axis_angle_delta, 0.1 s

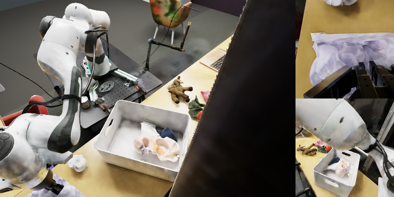R 612 -481 137, -3 -3 -100, 89 46 -4, 12. Camera 964 -311 827, -53 41 -74, 61 79 0

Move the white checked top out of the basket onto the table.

position: 0.8 -1.0 -0.1; rotation: 0.24 -0.97 0.05 3.3; gripper: 0.0
